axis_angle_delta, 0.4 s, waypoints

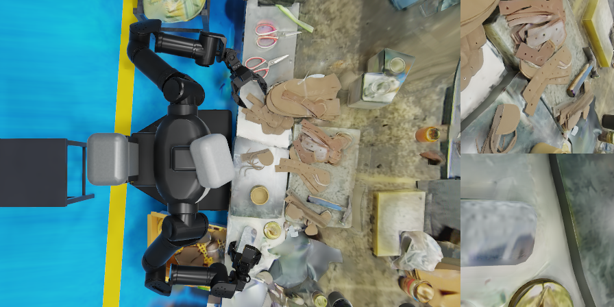R 232 -389 33, 15 40 -91, 94 -34 1, 92. L 277 241 190, 49 -70 -53, -82 -57 0, 92. Camera 158 -13 2000, 0 2 -100, 100 -1 0

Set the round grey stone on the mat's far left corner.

right position: 0.1 -0.2 3.1; rotation: -0.99 -0.10 -0.01 0.5
left position: 0.0 0.0 0.0; gripper: 9.2
